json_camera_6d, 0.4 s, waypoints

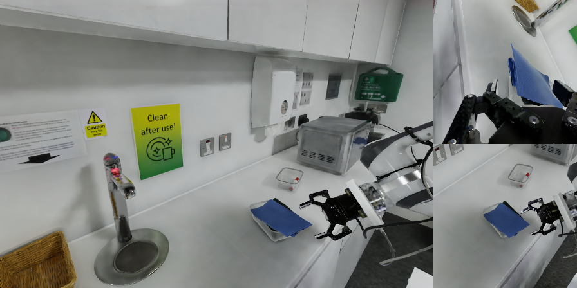R 285 250 663, -88 43 19, -31 -83 48, 87. Camera 537, 0 -95 -31
{"arm": {"position": [0.285, 0.250, 0.663], "rotation": [-0.359, -0.363, -0.860, -0.305, -0.825, 0.476], "gripper": 0.087}}

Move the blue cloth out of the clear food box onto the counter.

{"arm": {"position": [0.255, 0.267, 0.682], "rotation": [-0.365, -0.331, -0.870, -0.335, -0.825, 0.455], "gripper": 0.068}}
